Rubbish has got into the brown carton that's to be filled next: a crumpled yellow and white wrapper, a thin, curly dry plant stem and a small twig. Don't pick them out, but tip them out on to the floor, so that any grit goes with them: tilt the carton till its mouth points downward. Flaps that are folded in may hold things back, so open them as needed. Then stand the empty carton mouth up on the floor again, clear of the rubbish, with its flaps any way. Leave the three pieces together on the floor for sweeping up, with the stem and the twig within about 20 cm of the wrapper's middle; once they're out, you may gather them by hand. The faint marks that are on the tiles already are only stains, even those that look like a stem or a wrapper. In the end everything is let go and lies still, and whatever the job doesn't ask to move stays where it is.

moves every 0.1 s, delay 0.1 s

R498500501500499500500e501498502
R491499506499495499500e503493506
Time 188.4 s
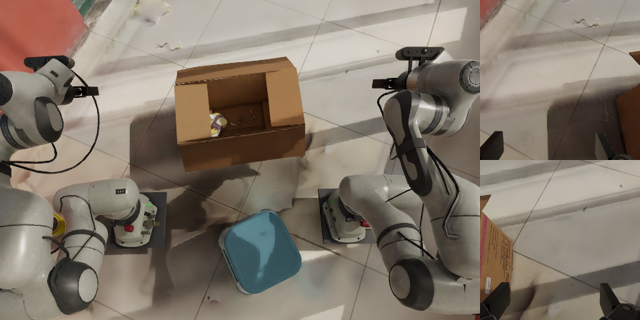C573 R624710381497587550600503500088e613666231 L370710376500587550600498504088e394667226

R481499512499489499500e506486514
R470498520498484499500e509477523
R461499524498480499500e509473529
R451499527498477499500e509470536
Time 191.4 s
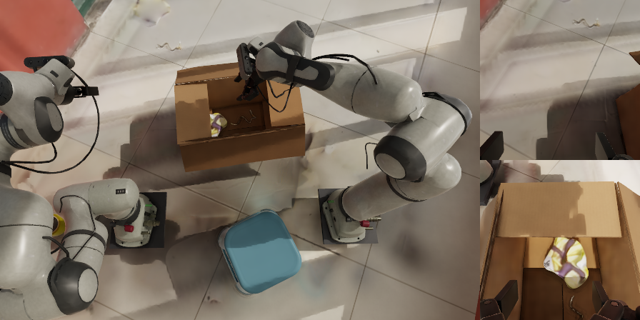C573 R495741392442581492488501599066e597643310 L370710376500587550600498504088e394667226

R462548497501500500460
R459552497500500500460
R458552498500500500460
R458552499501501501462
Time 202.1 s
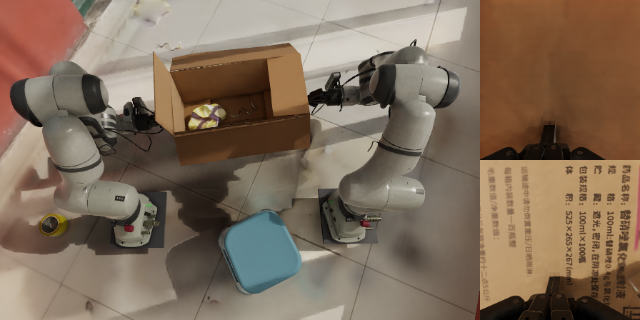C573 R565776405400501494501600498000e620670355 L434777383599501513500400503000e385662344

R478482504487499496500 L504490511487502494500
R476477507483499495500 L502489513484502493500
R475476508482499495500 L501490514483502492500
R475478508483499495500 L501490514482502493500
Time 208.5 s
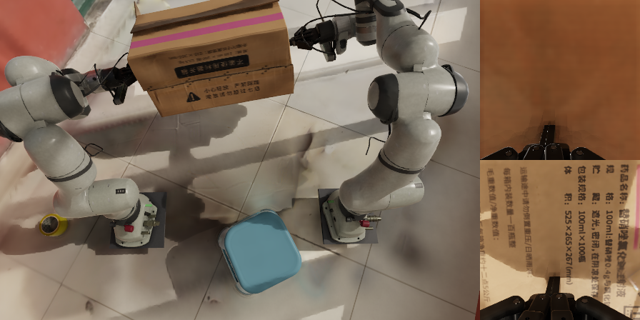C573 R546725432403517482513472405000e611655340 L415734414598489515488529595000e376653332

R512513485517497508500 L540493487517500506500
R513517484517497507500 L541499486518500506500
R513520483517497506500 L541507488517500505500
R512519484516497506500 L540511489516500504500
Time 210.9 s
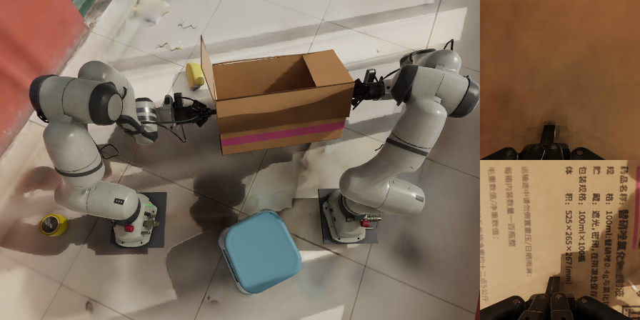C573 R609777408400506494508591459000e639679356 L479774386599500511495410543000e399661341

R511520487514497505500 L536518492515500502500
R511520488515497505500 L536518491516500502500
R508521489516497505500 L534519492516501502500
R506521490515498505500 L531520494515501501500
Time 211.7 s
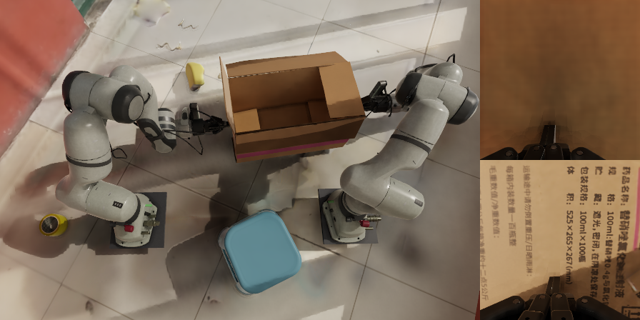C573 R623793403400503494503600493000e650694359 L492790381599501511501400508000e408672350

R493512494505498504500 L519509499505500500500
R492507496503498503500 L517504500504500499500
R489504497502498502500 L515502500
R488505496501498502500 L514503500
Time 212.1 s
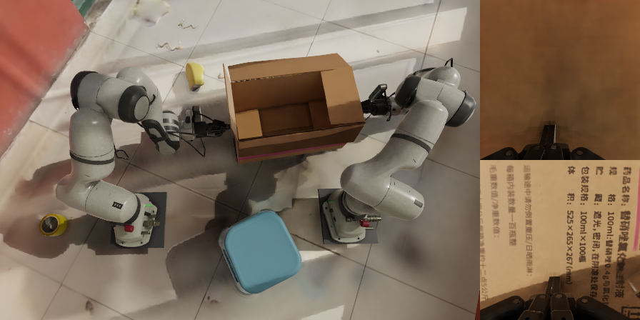C573 R625798403400502495502600499000e653699359 L494795380599502512502400503000e410676352

R489506495501498502500 L514502500502501499500
R489503496501498503500 L513498501
R489503497500498502500 L513498501
R488504497500498502500 L513501500
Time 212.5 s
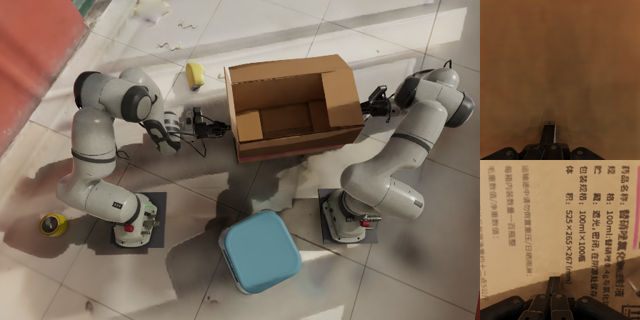C573 R625800402400501495501600500000e653701360 L495798380599502512502400501000e411678353

R488504497500497502500 L513501500
R488504497 L513498500
R488504497 L513494501
R488504497 L512494501
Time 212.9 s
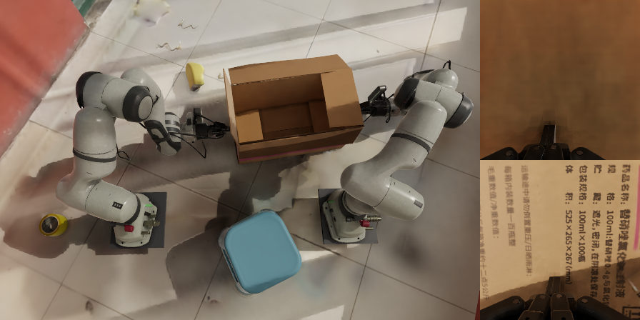C573 R625800402400500494500600500000e654702360 L495799380599502512502400502000e411679354

R488504497 L512494501
R488504497 L512494500
R488504497 L512494500
R488504497 L512494500
R488504497 L512494500
R488504497 L512494500
R488504497 L512494500
R488504497 L512494500
R488504497 L512494500
R492504497 L509494500
R496504498 L506494500501501500500
R506504500500499500518 L491494499501501504519
R517504502500499500518 L477495499501502509519
R530500499500500500540 L462495502501503517534
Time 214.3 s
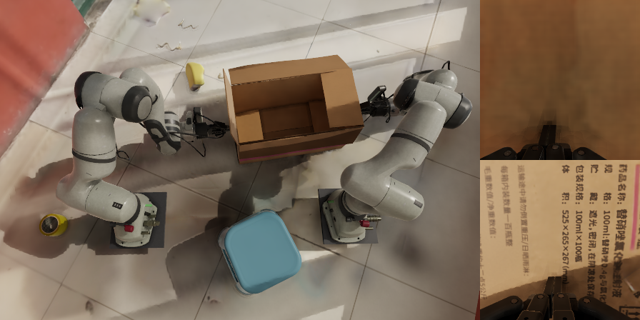C573 R627801403400500493500600500012e655704359 L491798380599507510508400500012e410675350

R538495495500500501532 L458495507501504522525
R537493481500499501540 L469494512501504525523
R533493470500498500540 L478495514501504524514
R527490459500499500540 L482497515501504524513
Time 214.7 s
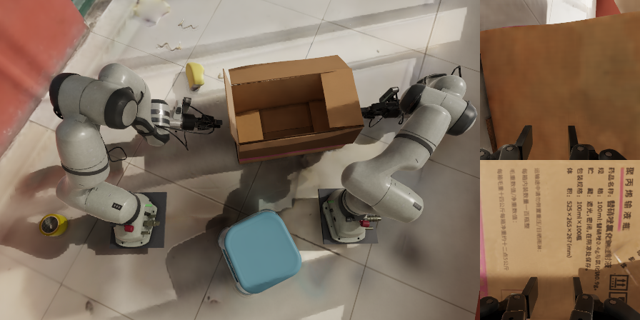C573 R642799396400500493500600500047e661706355 L478796385592539506539408496044e407660338

R523487455500500500540 L480497517501503524508
R517487456500500500532 L480495518501503524514
R514489461500499500523 L481495516500504524508
R508492472500499500514 L480496517500504524514
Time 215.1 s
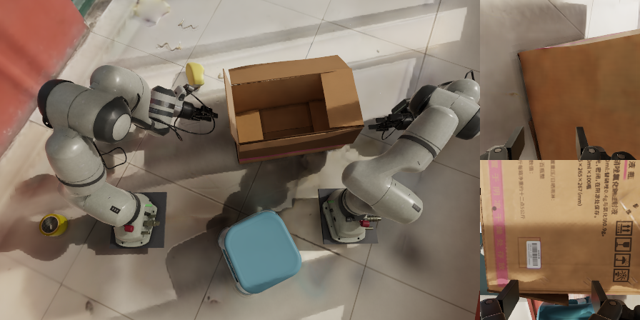C573 R651795380400500493500600500083e665701351 L470795393573568502568427491060e408653328

R505494479500499500505 L479496518501503524507
R501496490 L480495516501503524513
R500498496 L480495516501503524507
L480495518501503523515
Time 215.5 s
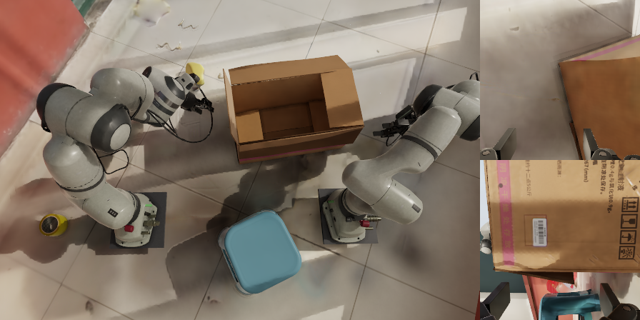C573 R652793375400500493500600500088e665699350 L462794400546589501588454485072e410651324

L479495517501502523510
L481494524505499522513
L482493533509497522507
L487494542514494517505
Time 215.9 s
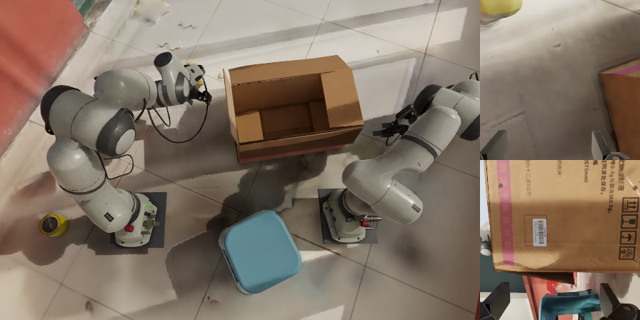C573 R652793375400500493500600500088e665699350 L454791411517598508597484483089e415652322

L490494547518491513500
L494498548521490510500
L495503546521490510500
L499509543519491509500
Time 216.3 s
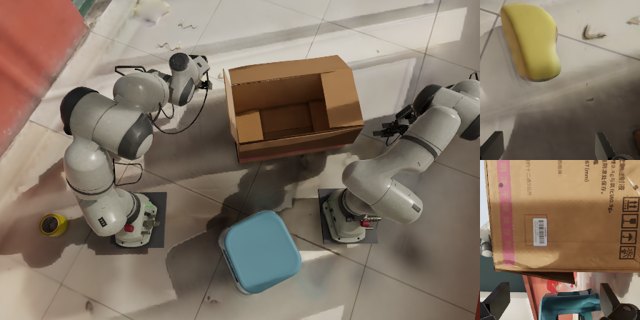C573 R652793374400500493500600500088e665699350 L452790430499593536600503495088e427659322

L499513539516492508500
L499511526511494505500
L499506517508496503500
L499500506503498500500
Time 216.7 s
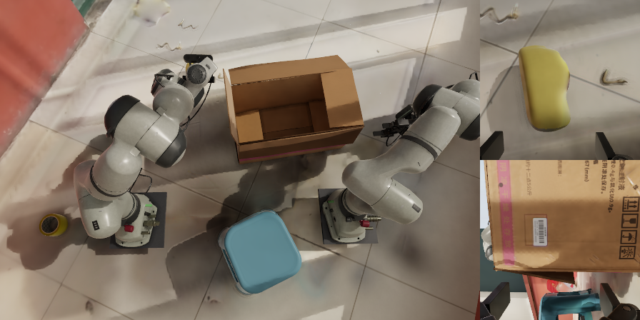C573 R652793374400500493500600500088e665699350 L452795442488585551599511504088e441670322

L499498503
L500498501
hold
hold
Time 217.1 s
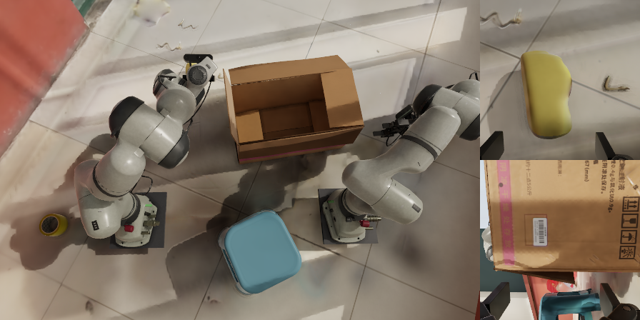C573 R652793374400500493500600500088e665699350 L451795442488585551599511505088e442671322

L500498499
hold
hold
hold
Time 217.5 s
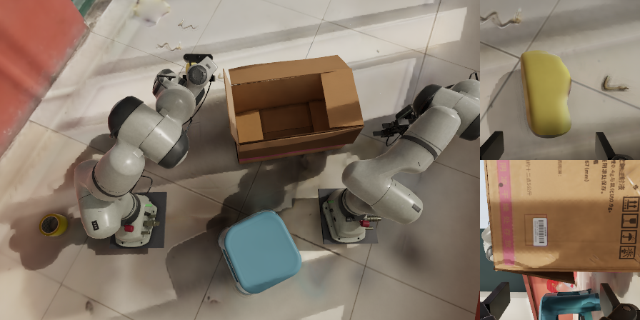C573 R652793374400500493500600500088e665699350 L451795442488585551599511505088e443672322

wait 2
L498505503501500501500
L496510507502499502500
L493519514503498504500
L492524518504497504500
L493524519503497503500
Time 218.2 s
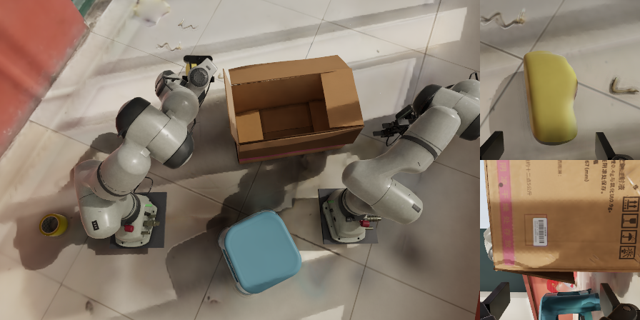C573 R652793374400500493500600500088e665699350 L449801446483583553599515508088e446678324

L494522517502498502500
L496520516501499502500
L497521515
L498518512501499501500
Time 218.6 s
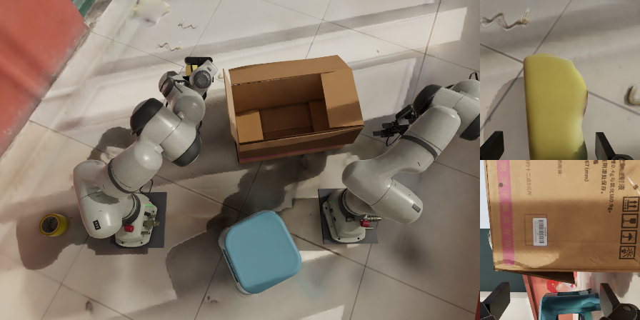C573 R652793374400500493500600500088e665699350 L446810452480581555598518510088e449687329

L499513510
L500505505501500500460
L501502502501500500460
L501500500501500500460
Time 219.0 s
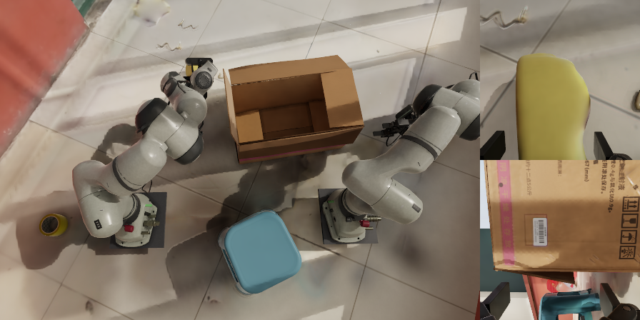C573 R652793374400500493500600500088e665699350 L446813454480581555598518510076e450692331

L500501500500500500460
L499500500500500500460
L499500501500500500460
L500500500500500500460
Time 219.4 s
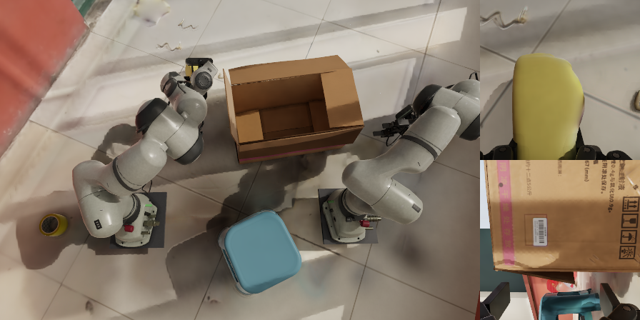C573 R652793374400500493500600500088e665699350 L446813454480581555598518510048e450692331

L501500500500500500460
L500500500500500500460
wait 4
L500496501
L500491501
L500484503
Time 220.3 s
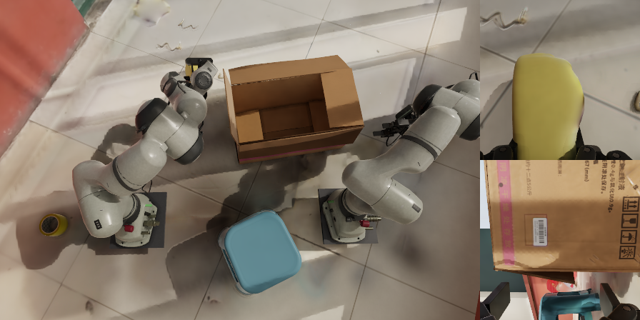C573 R652793374400500493500600500088e665699350 L446812455480580556598518510048e450691331

L500480503
L500484503
L499489502
L499496500
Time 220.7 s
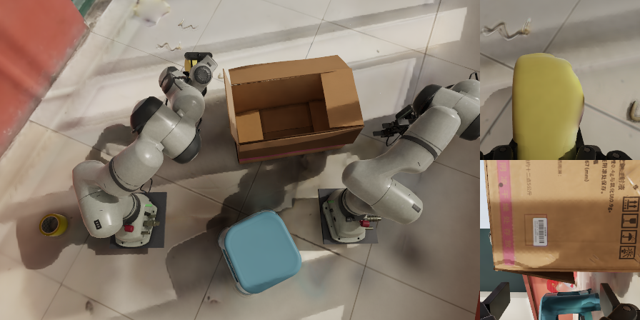C573 R652793374400500493500600500088e665699350 L446806456480581556598518510048e448687330

hold
hold
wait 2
L496500509500502501490
L492500518500504501490
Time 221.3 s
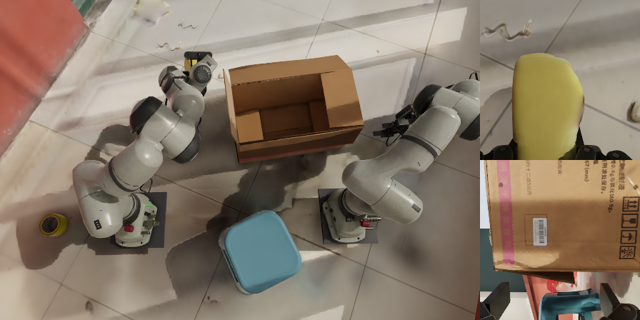C573 R652793374400500493500600500088e665699350 L446805457480581556598518509047e447688333

L483501539501509502490
L478503552501512503490
L476504558500513503490
L479503556500513503490
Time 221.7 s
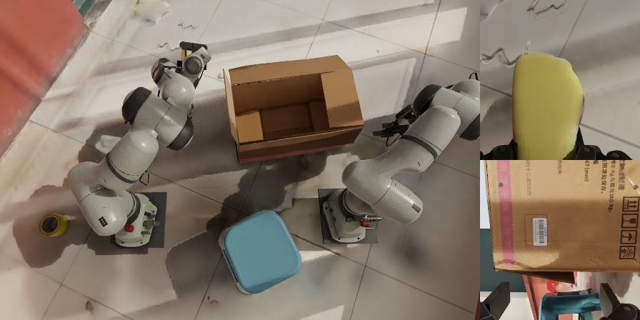C573 R652793374400500493500600500088e665699350 L436805475484579559597523495047e437691344

L482502555500513502490
L479504555500513502490
L480505555500513502490
L480505554500513502490
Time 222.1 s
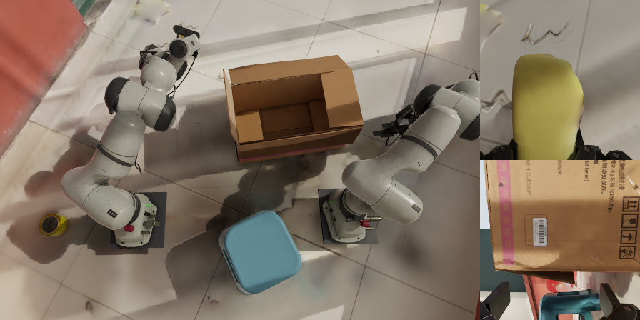C573 R652793374400500493500600500088e665699350 L427805497492579561593528477047e421701359

L488512541500509502490
L492517530500505500490
L499518516
L500514510500502500490
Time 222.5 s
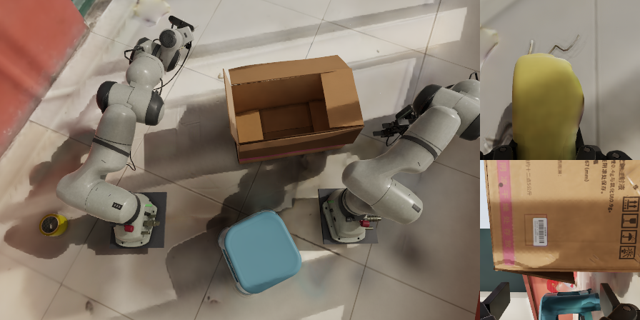C573 R652793374400500493500600500088e665699350 L423811509496579562590529468047e409714366

L498507506
L501505503
L501503501500500499530
L500501501500500499530
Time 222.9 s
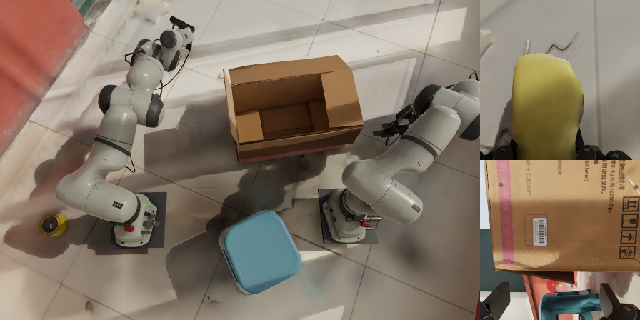C573 R652793374400500493500600500088e665699350 L422813510496579562590530467047e407719366

L500501501500500499530
L500501501500500500522
L500501500500500500513
hold
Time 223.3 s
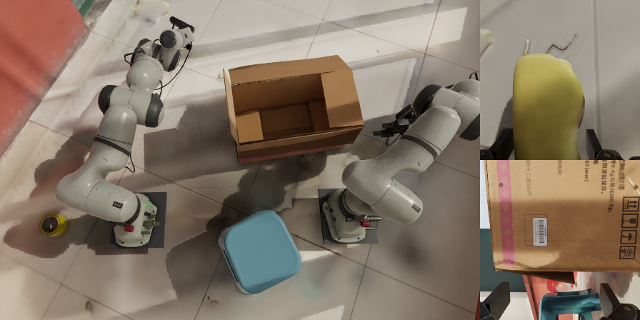C573 R652793374400500493500600500088e665699350 L422813511497579562590530467077e407719366

hold
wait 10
L500496497
L501493494
L502480483
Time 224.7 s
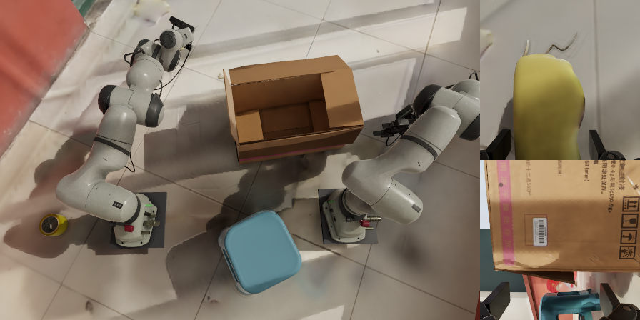C573 R652793374400500493500600500088e665699350 L422812510497578562590530467077e408715366

L502470475
L514467463496497498491
L527472458492494496491
L544487459487492495479
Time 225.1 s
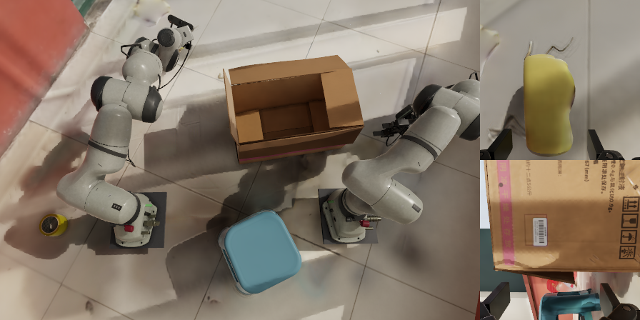C573 R652793374400500493500600500088e665699350 L428800498497581558592525470067e413698361

L549496464485490494486
L551504469485490493474
L552506470486491493484
L548517471487492494481
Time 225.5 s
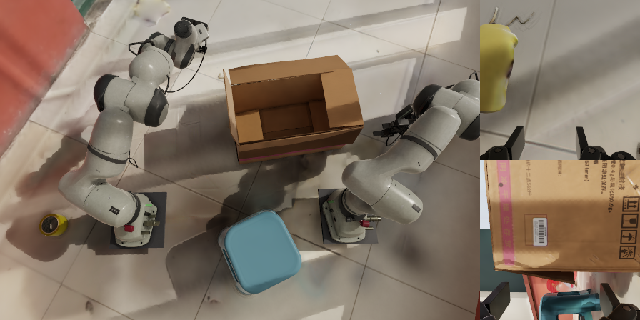C573 R652793374400500493500600500088e665699350 L449800483498592539597511479046e420692356

L546526474488493495489
L540532480490494495494
L536530484492494496500
L524517490495496497500
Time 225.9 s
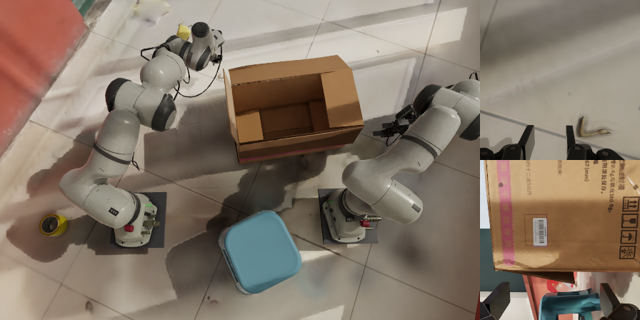C573 R652793374400500493500600500088e665699350 L465812473501597525599502488032e425698356

L516510493497498498500
L506503497
hold
hold
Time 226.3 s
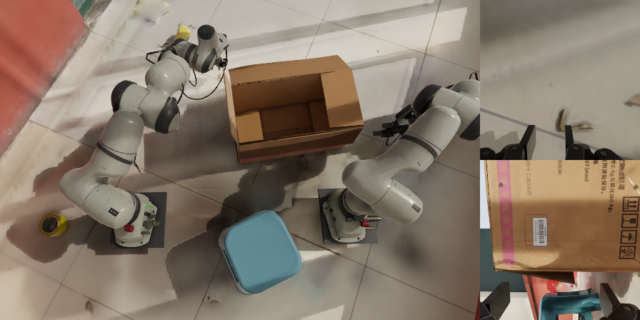C573 R652793374400500493500600500088e665699350 L469814471502597523600500490032e426702357

hold
hold
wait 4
L502507501
L504514501
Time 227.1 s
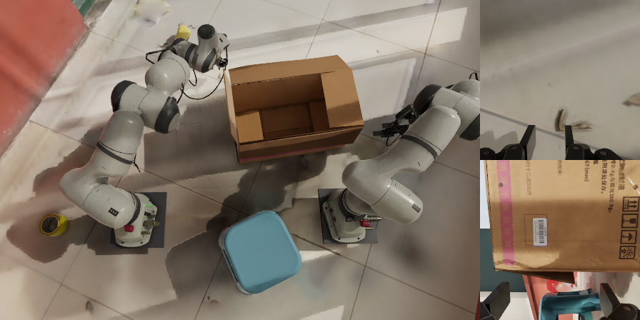C573 R652793374400500493500600500088e665699350 L470815471503597523600500490032e426704357

L508525502499500500492
L511530503499500500492
L508530506499500500494
L503527507
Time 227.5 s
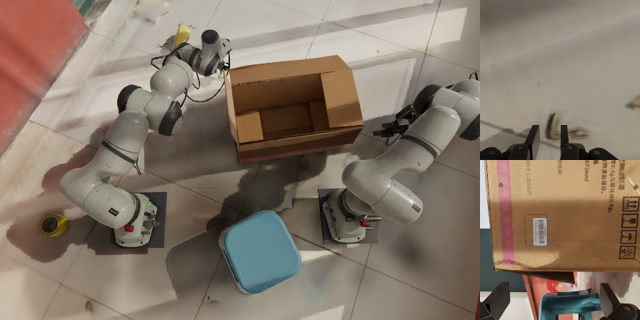C573 R652793374400500493500600500088e665699350 L473827471503598521599500490024e427713358

L500517506
L501509504
L501507500
L501508500
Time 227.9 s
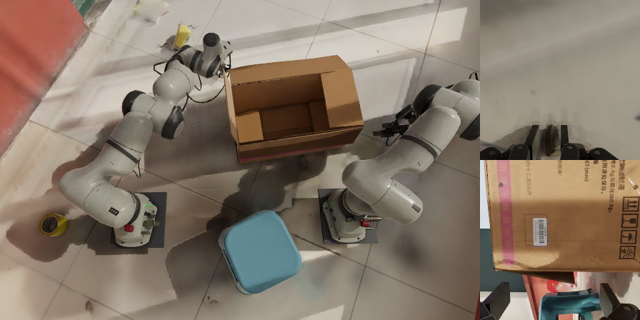C573 R652793374400500493500600500088e665699350 L473830474503598521599499490024e426722359

L500507499500500501476
L499507498500500501476
L498507498500500501478
L495508498500500501488
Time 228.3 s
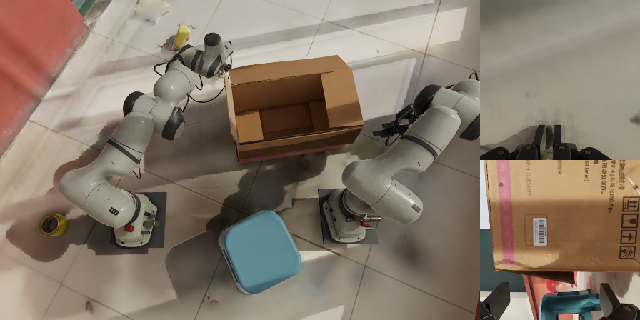C573 R652793374400500493500600500088e665699350 L474831474503598521599499489002e426723359

L496507498
L497507498
L497507498
L497507498
L497507498
L497507498
L497507498
L497507498
L497502497
L497497496
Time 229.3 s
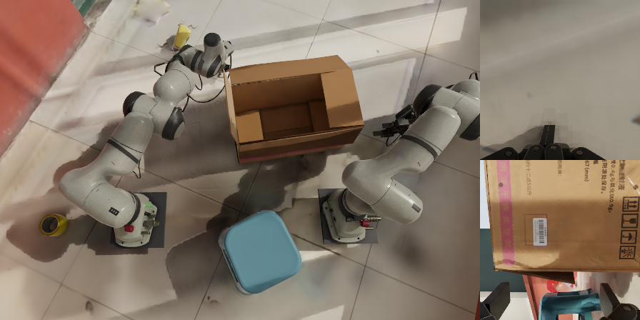C573 R652793374400500493500600500088e665699350 L474831474503598522599499490000e426721359

L493489493
L492480493
L491481495
L491487495
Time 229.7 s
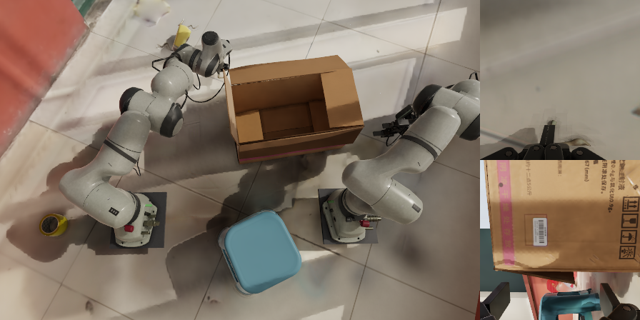C573 R652793374400500493500600500088e665699350 L471824472503598521599500490000e426714359

L495498497
L498500499
hold
hold
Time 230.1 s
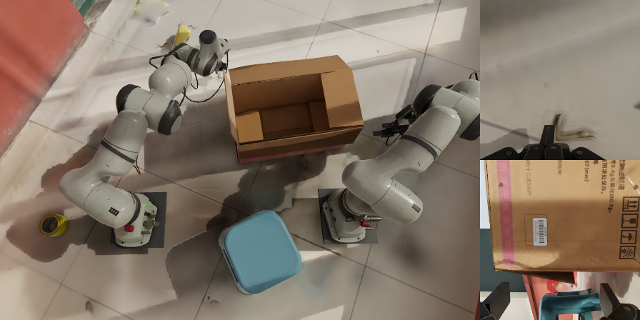C573 R652793374400500493500600500088e665699350 L470824471503598521599500489000e426711359

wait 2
L501502500499500501524
L503504501498500501524
L505506502498500501522
L504506502499499500513
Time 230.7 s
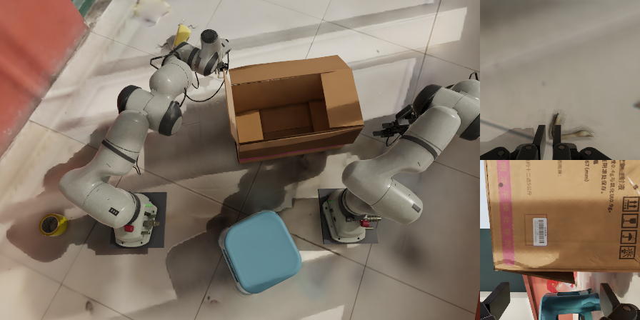C573 R652793374400500493500600500088e665699350 L471825471502598519599501489021e426713359

L502506502
L501506502
L502507502
L502506502
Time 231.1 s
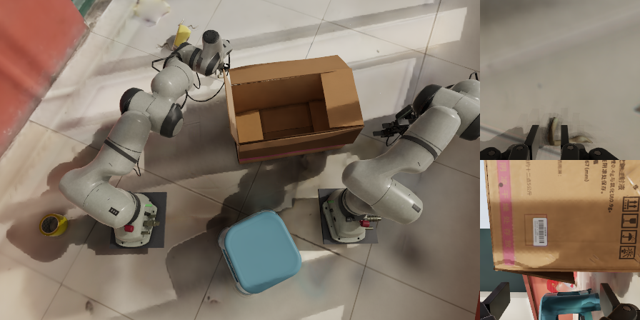C573 R652793374400500493500600500088e665699350 L472828472501598519599501490024e426718359

L501506502
L500506502
L501506502
L501506501
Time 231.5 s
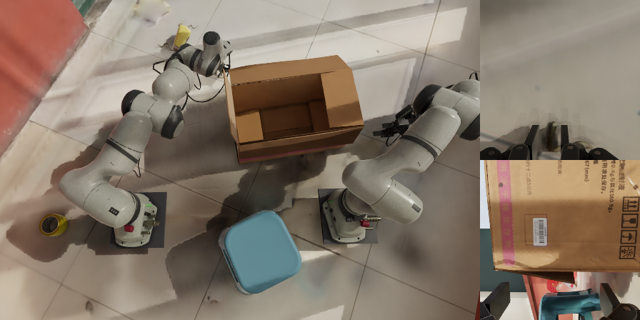C573 R652793374400500493500600500088e665699350 L472830473501598519599501490024e426721359

L501504501
L500506501
L500500500
L500500500
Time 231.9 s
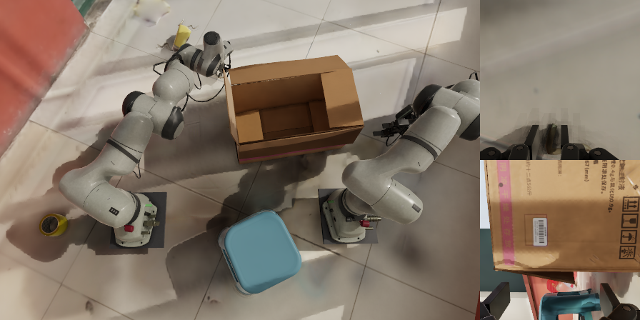C573 R652793374400500493500600500088e665699350 L472830473501598519599501490024e425723360

hold
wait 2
L501501500
L501504501
L501505502
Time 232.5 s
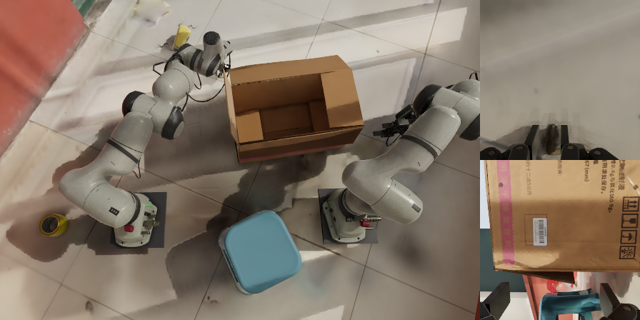C573 R652793374400500493500600500088e665699350 L472830473502598519599500490024e425723360

L500506502
L500505500
L499504499
L499503498
